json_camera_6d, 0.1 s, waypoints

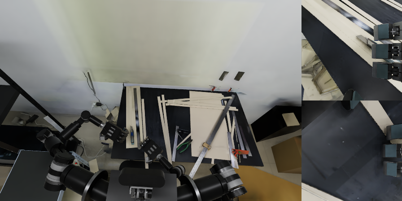R -12 430 1294, 21 53 82, 8 83 -56, 67, tips -111 -56 137, -126 -131 129, -101 -152 137, -76 -170 129. L -279 283 1302, -5 5 100, 99 -9 6, 42, tips -110 65 132, -108 113 133, -85 132 132, -62 152 125. Camera 1340, 2 -54 -84
{"right": {"position": [-0.012, 0.430, 1.294], "rotation": [0.975, -0.180, -0.132, 0.077, 0.827, -0.558], "gripper": 0.067, "thumb": [-0.111, -0.056, 0.137], "index": [-0.126, -0.131, 0.129], "middle": [-0.101, -0.152, 0.137], "ring": [-0.076, -0.170, 0.129]}, "left": {"position": [-0.279, 0.283, 1.302], "rotation": [-0.091, -0.995, 0.043, 0.994, -0.089, 0.058], "gripper": 0.042, "thumb": [-0.110, 0.065, 0.132], "index": [-0.108, 0.113, 0.133], "middle": [-0.085, 0.132, 0.132], "ring": [-0.062, 0.152, 0.125]}}

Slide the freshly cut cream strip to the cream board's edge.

{"right": {"position": [-0.011, 0.447, 1.284], "rotation": [0.972, -0.198, -0.127, 0.093, 0.821, -0.564], "gripper": 0.067, "thumb": [-0.111, -0.057, 0.137], "index": [-0.125, -0.130, 0.130], "middle": [-0.101, -0.152, 0.137], "ring": [-0.076, -0.170, 0.129]}, "left": {"position": [-0.278, 0.283, 1.302], "rotation": [-0.096, -0.995, 0.042, 0.994, -0.093, 0.063], "gripper": 0.042, "thumb": [-0.110, 0.066, 0.131], "index": [-0.108, 0.113, 0.133], "middle": [-0.085, 0.133, 0.132], "ring": [-0.063, 0.152, 0.125]}}
